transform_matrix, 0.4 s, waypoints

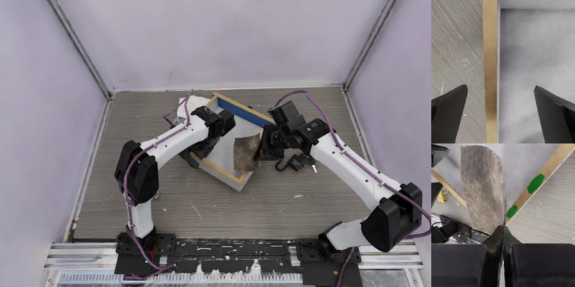R 252 -70 193, 32 48 -82, 1 -86 -50, 2. L 293 135 126, 26 46 -85, 86 -51 -2, 86. Camera -167 8 939, 53 7 -85, 4 -100 -5
right matrix: 0.947 0.011 0.322 0.252 -0.153 -0.865 0.479 -0.070 0.284 -0.502 -0.817 0.193; gripper: 0.002
left matrix: 0.445 0.858 0.256 0.293 0.725 -0.513 0.459 0.135 0.525 -0.018 -0.851 0.126; gripper: 0.086

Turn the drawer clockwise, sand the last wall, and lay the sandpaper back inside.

right gripper: 0.000
left matrix: 0.449 0.856 0.256 0.292 0.722 -0.517 0.460 0.136 0.526 -0.022 -0.850 0.126; gripper: 0.083
